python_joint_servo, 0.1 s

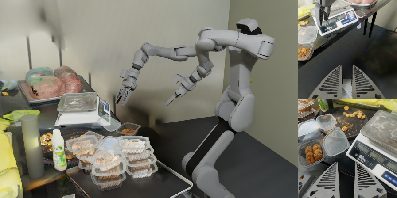R joints -46 -56 -27 -93 43 -68 24, 413 -313 138, 52 27 -81, 45 -89 0, 49. L joints -23 -19 128 -116 -142 -25 60, 121 -241 115, 57 -35 -74, -64 -75 -14, 29. Base. Camera 868 1546 859, -31 -89 -34, -94 33 0
right.servo_j([-0.810, -0.971, -0.475, -1.620, 0.755, -1.195, 0.419])
right.gripper.move(0.049)
left.servo_j([-0.396, -0.326, 2.239, -2.033, -2.470, -0.428, 1.047])
left.gripper.move(0.029)
base.move(0.000, 0.000, 0.000)

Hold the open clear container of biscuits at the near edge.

right.gripper.move(0.050)
left.gripper.move(0.030)
base.move(0.008, 0.006, -0.002)
